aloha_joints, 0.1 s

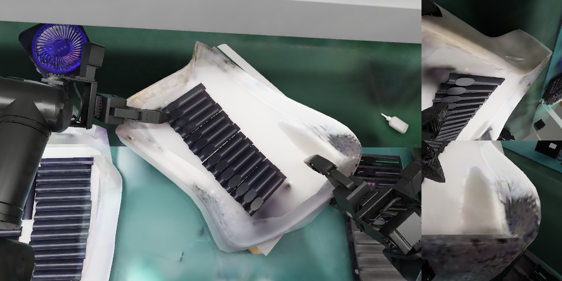R joints 33 -23 4 -138 -96 18 -51, 326 -144 112, 60 28 -75, -54 -56 -63, 92. L joints -34 46 -31 -72 49 53 -57, 480 216 109, 17 -83 -52, -52 -53 67, 92. Camera 143 203 822, 35 -14 -93, -4 -99 13
[-0.585, 0.805, -0.549, -1.256, 0.851, 0.924, -0.987, 1.00, 0.578, -0.402, 0.078, -2.403, -1.671, 0.311, -0.897, 1.00]

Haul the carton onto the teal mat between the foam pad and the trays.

[-0.585, 0.803, -0.551, -1.258, 0.852, 0.923, -0.991, 1.00, 0.572, -0.402, 0.079, -2.398, -1.669, 0.311, -0.892, 1.00]
